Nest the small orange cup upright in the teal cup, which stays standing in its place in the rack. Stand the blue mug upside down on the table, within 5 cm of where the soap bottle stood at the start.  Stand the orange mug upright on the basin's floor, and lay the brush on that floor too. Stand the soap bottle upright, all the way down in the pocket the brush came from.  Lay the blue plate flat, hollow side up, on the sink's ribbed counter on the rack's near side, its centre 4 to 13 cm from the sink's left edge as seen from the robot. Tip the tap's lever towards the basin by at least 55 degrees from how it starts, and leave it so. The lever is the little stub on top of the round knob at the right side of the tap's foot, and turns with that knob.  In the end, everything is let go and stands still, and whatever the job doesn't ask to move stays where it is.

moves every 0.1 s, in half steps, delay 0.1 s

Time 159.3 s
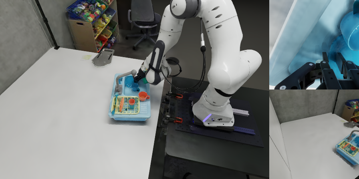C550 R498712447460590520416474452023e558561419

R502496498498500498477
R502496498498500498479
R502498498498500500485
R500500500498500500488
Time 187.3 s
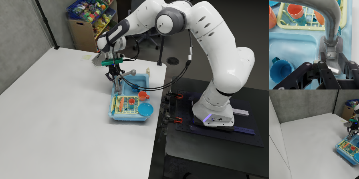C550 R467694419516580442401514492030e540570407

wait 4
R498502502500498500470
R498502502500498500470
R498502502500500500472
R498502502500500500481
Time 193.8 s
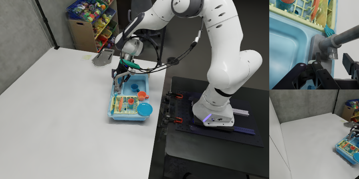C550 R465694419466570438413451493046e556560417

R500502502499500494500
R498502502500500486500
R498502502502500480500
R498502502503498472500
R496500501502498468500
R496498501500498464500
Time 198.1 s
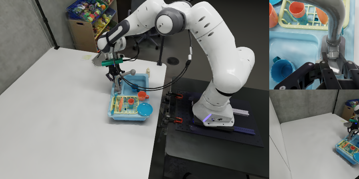C550 R467695420517580442401514491023e540571408

R502498500500500500477
R502498500500500500477
R502498500500500500477
R502496500
R500496500
R502498500
R502498500
R500498500500502502490
R499498504
R499498504499502506490
R501500504498502510490
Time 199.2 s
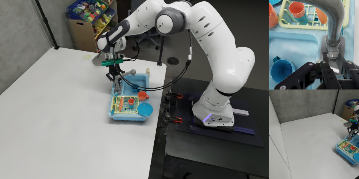C550 R467695420517580442401515492023e540571408

R499500504498502514490
R498500502497502520490
R498500502498500522490
R496500501498500524490
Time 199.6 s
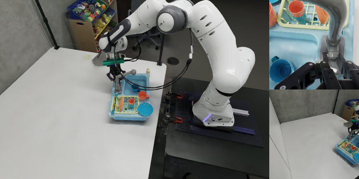C550 R468695420513580442401511492023e541569408

R496500501498500524490
R496500501496500524490
R496500501496500524490
R494500501495500526490
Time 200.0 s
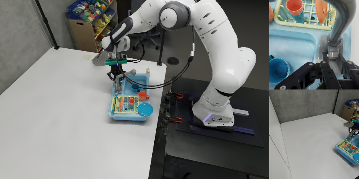C550 R467695420506581441400501492023e544566409

R494500501497500528490
R494498501497502528490
R494498501497502530490
R492498501496502532490
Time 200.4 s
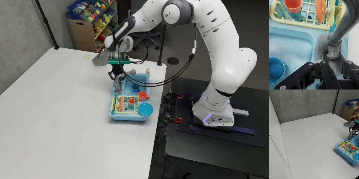C550 R467695420498580441401491492023e546564410

R492498501496500534490
R490498500496500536490
R490498500495500538490
R488496500495502538490
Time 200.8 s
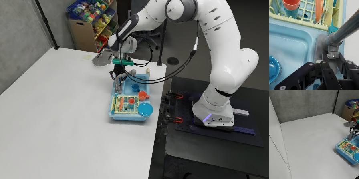C550 R467695420485578439403475492023e551561413

R488496500497502540490
R488496500497502540490
R488496500498502534490
R488496500497502528490
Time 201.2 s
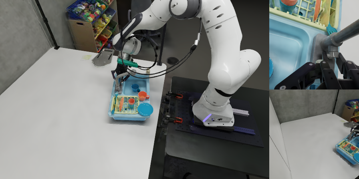C550 R466695420472573438409459492023e555561416

R487496502498502520490
R487498502500502514490
R485498503500502510490
R485498505501502508490
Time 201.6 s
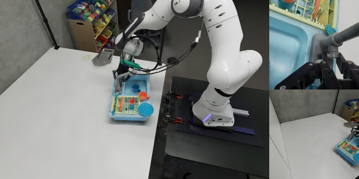C550 R467694419469571437411454492023e557560418

R485498505499504508490
R485496505499504506490
R486498508
R486498508
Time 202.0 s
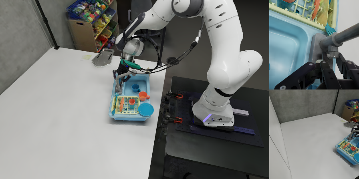C550 R466694419467571437412453492023e557560418

R487498506
R489498506
R489498504
R489498504
R491498505
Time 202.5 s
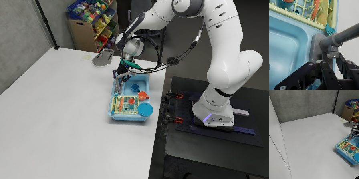C550 R466694419466570438413452493023e558561418

R493500505
R495500503
hold
hold
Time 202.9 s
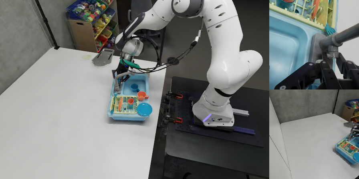C550 R465694420465570438413451494023e557561418

hold
hold
hold
R502498498500500498523
R502498498500500498523
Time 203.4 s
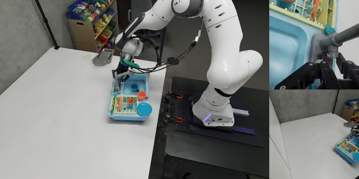C550 R464694420465570438413451494023e557561418

R502498498500500498523
R507500497500498498517
R513506496500498498508
R515508495
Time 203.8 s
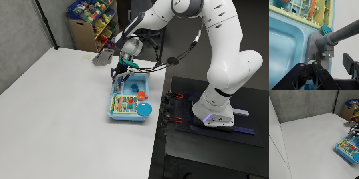C550 R463693420464570438413451494046e557561418

R515508497
R515508497
R513506498
R510504500
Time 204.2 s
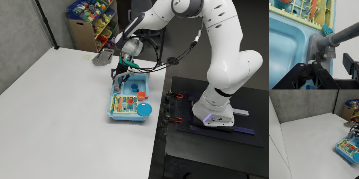C550 R464694420465570438413451494046e557561418

R506502501
R504500501
R513488508
R522478514500498498500
R528462527
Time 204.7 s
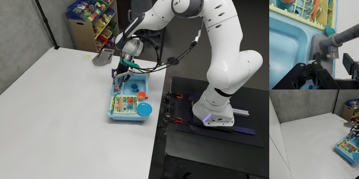C550 R465694420466570438413452494046e558560418

R530450540
R526442549510502490500
R521442554517506483500
R510446557527512474500
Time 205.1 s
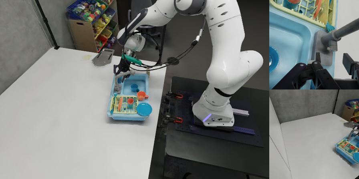C550 R469688428467573440411454493046e560556416

R502450555533514471500
R496464556538516468500
R490476559542518469500
R485490560544520471500
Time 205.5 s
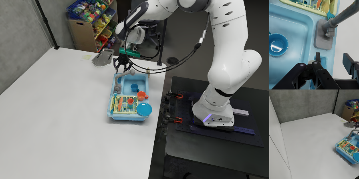C550 R470681437476585454405469492046e559550410

R482502558543520473500
R482506544532516481500
R479512537529516483505
R480514535525514484505
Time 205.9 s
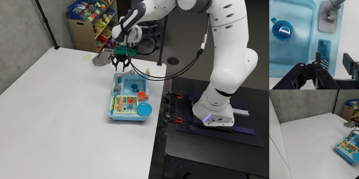C550 R469681443485594471402483495046e555548404

R477516537525514484505
R475514528520510489500
R471518523520510491500
R471522523520510489500
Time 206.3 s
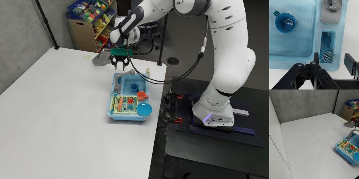C550 R469682446491597479400490498051e553548401

R474524522520510489500
R472526519520510489500
R471528517520510491500
R471528515519510493500
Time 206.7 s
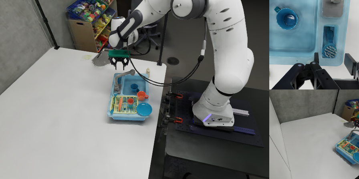C550 R469683448498599489400498503051e549549398

R474528512517508495500
R474524510513506496500
R474520510510502500500
R474518510508502501500
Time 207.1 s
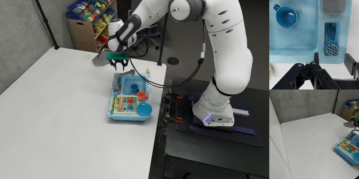C550 R469684449501600494400502506051e547550396

R474516510506500503500
R474516510506500503500
R477516506
R483512503
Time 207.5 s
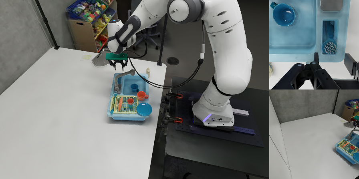C550 R468685450501600496400501506051e546550396

R490508500
hold
hold
R502494500
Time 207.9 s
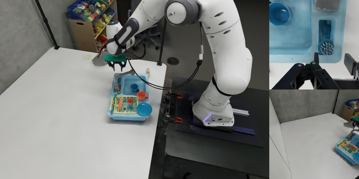C550 R466687450500600497400500506051e545552396

R504494499
R504496499
R504496499
R505496497
R505496497
R505496497
R505496497
R498512500500500502500
R493528503501498504500
R496546501
R496558497
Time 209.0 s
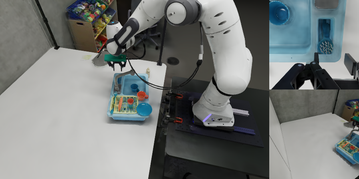C550 R465687451499600498400500506051e545553396

R499562496500498502500
R497550495
R495542495
R492536497498498502500
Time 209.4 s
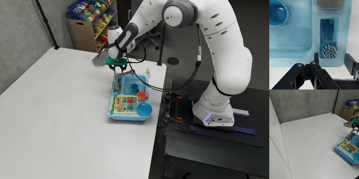C550 R467694450500600498400500506051e543556397

R491532496
R491532496
R488528498
R489528496
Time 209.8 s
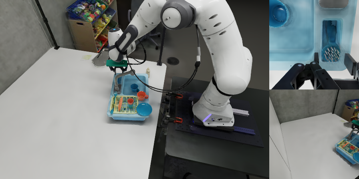C550 R467697450501600498400501506051e542557398

R489528496498498502500
R489528496
R488524498
R486520498
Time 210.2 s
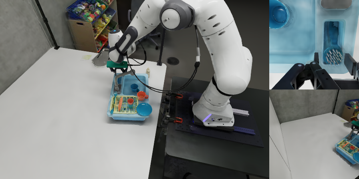C550 R468699449501600497400501506051e541558398

R484516499
R484514499
R484514499
R484514499
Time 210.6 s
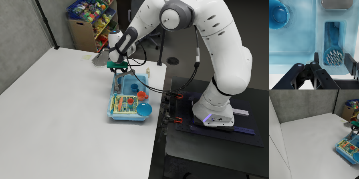C550 R468699449501600497400501506051e541558398

R486514500
R490510500
R495506503
hold
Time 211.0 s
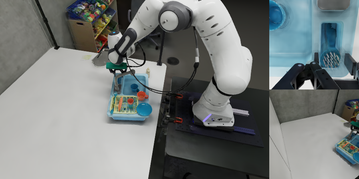C550 R466701449500600497400500506051e540560399

hold
R500496498
R501496496
R501498494
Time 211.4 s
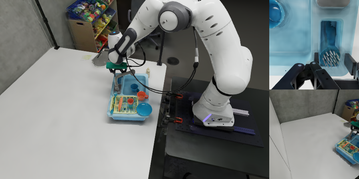C550 R466701450500600497400500505051e540560399

R501498496
R503498496
R502498498
R502498498
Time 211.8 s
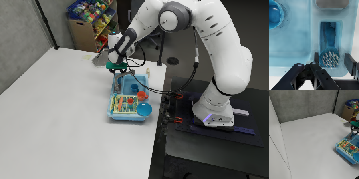C550 R466701449500600497400500505051e540560399

R502498498
R502498498500500500460
R504498499500500500460
R504498499500500500460
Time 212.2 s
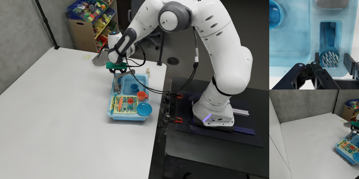C550 R466701449500600497400500505040e540560399

R504498499500500500460
R504498499500500500470
R504498499500500500470
R504498499500500500470
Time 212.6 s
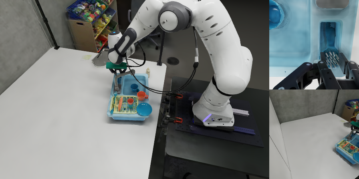C550 R466701449499600497400500505030e540560399

R504498499
R504498499
R504498499
R502498498
R502498498
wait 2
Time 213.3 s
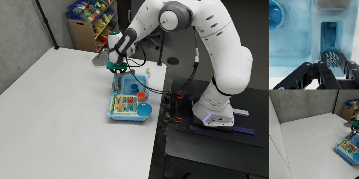C550 R466701449499600497400500506030e541560399

hold
R500494500500496498490
R502490500500490498490
R501488504500488498490
R503486509500488498490
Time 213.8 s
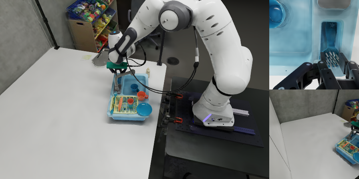C550 R466701449499600497400499502030e541559399

R506486513498490498490
R507486516499490496490
R511486518499494496490
R511484516497496495490
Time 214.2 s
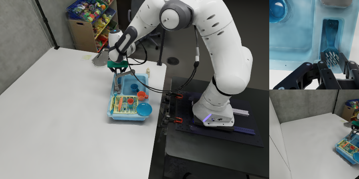C550 R466699451499600497400499498030e542558399

R512480510497498493490
R513476506497498493490
R508460503497498493490
R506448503499498494490
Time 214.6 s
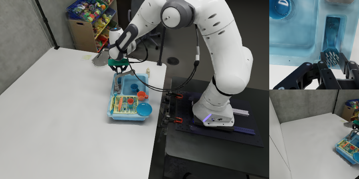C550 R468696452500600496400500498030e543557399

R499438508501498496490
R494434513502498498490
R498452512
R503472509
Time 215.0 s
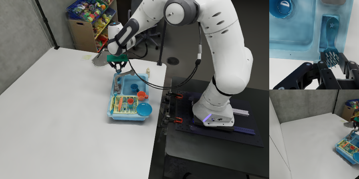C550 R466688452499600496400498498030e545554398

R507490505
R509500506
R509502506
R507502507
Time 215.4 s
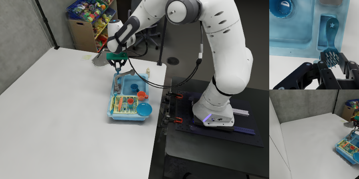C550 R466686453498600496400498497030e546552397

R505500507
R501500506
R497500506
R493498503
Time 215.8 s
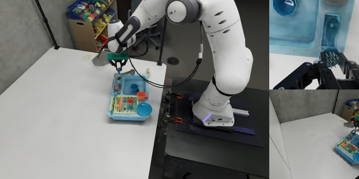C550 R468686453500600496400500496030e546552398

R492500501
R494502501
R494504499
R496504499
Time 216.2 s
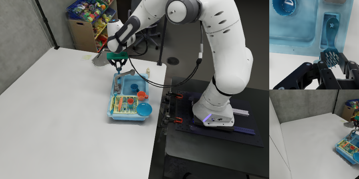C550 R467686453501600497400500497030e546552398

R498504500
R498506502
R500506502
R498504502
R498504502
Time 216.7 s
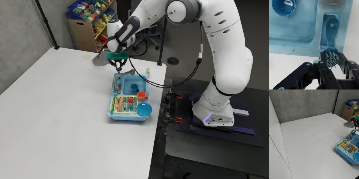C550 R467686453501600496400501497030e546552398

hold
hold
hold
hold
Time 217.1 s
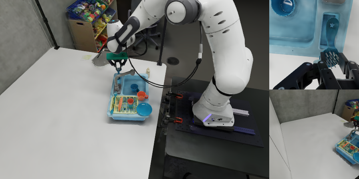C550 R467686453501600496400501497030e546553398

hold
R507492497498504502490
R511486496493508503490
R533478484489514502490
R556470471485518503490
R576480459482524509490
R592490451481526513490
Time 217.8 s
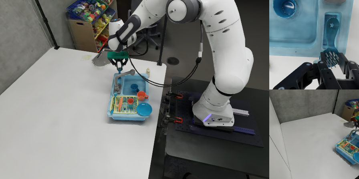C550 R471686453499600492400500505030e549551400

R590516451479526515490
R583538456477524516490
R568558461475522514490
R553570467476520510490
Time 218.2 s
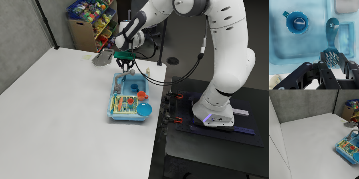C550 R482691447493597479402497518030e554549403

R534564478483514507490
R517564485487512506490
R508560491489510506490
R499544496495508505490
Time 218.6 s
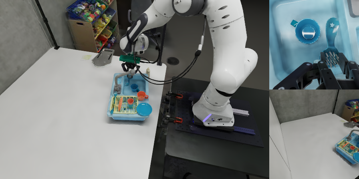C550 R487699444491595470403499525030e555551407

R495540503497506506490
R495536505499504506490
R495534505501502506490
R497532506
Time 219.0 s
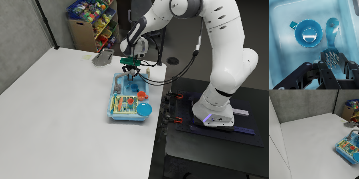C550 R488704443491594468404500527030e554555410

R497530504
R499528504
R497520506
R499518506501502504490
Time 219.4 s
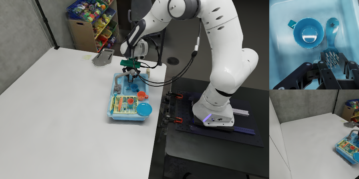C550 R488708443491594467404500527030e553557411

R499516506
R499516506
R501516506
R499512506
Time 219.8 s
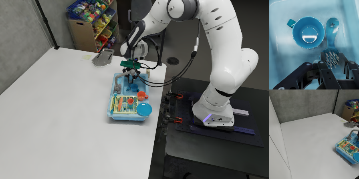C550 R488710442491594467404500527030e552559412

R499510506
R499508506503502505519
R499506506503502505519
R499506506503502505519
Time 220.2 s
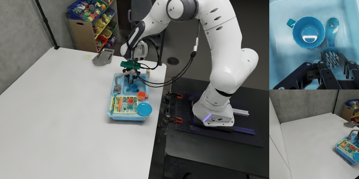C550 R488710442491594467404500527035e552559412

R499506506503502505513
R501506504
R504504503
R506502501
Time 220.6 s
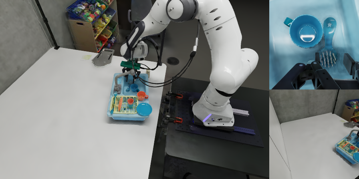C550 R487711443489594468404498528048e552560413

R506500499
R506498499
R506498499
R504496499
